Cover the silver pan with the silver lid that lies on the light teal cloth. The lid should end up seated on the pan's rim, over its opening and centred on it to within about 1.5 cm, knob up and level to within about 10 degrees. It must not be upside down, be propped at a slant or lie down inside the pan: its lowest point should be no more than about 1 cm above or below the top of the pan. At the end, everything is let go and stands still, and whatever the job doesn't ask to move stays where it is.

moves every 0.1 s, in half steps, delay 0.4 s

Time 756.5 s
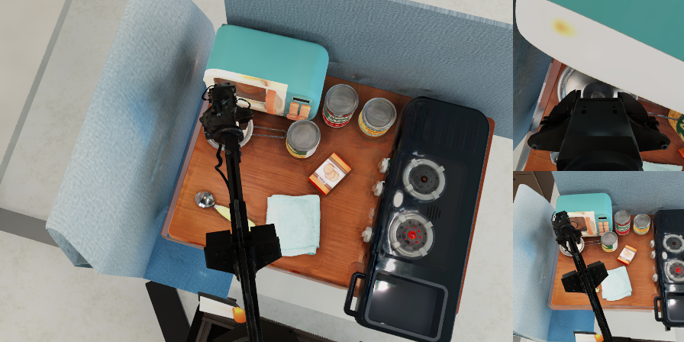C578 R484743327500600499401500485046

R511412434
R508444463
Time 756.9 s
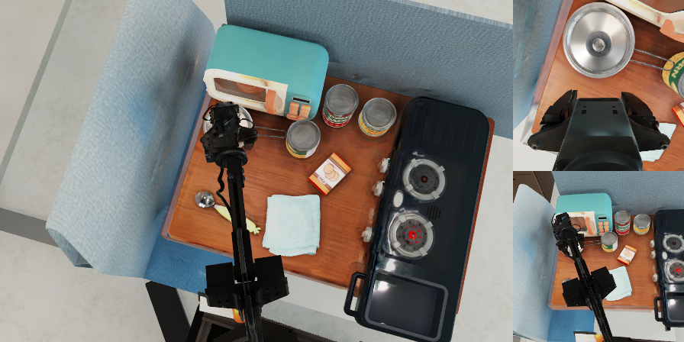C578 R487727310500600500401500485050

R502500497
R502502497
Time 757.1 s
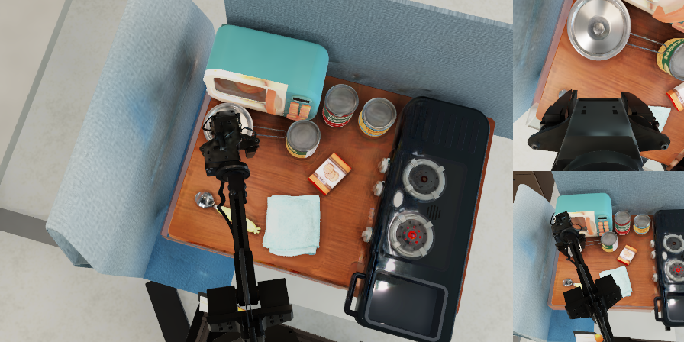C578 R487722308499600503401500485050

R505502496
hold
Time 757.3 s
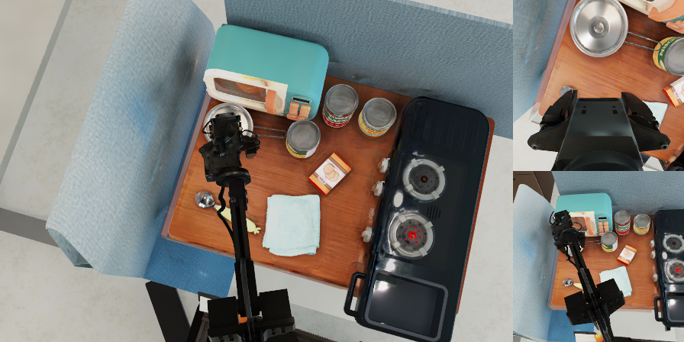C578 R487721308499600503401500485050

hold
hold
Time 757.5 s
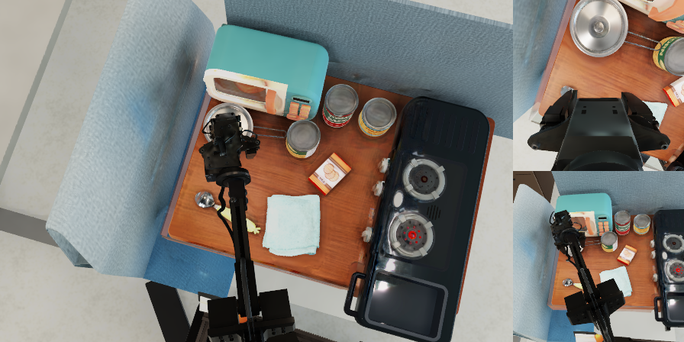C578 R487721308499600503401500485050

hold
hold
